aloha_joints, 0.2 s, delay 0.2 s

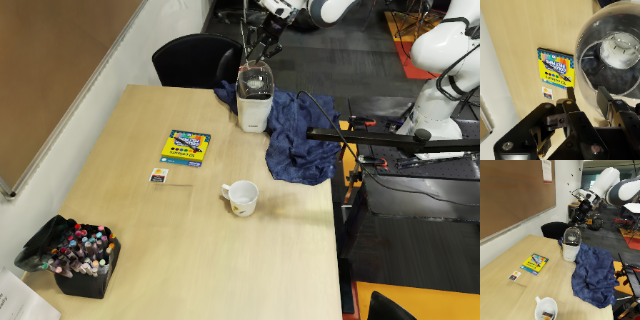R joints -103 44 82 -131 -44 156 -83, 592 -163 308, 51 21 -83, -86 11 -50, 33. Camera 552 933 975, 5 -67 -74, -100 -8 0
[-1.800, 0.773, 1.427, -2.293, -0.761, 2.727, -1.456, 0.37]

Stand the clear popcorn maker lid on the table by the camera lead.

[-1.790, 0.734, 1.381, -2.285, -0.808, 2.809, -1.449, 0.37]
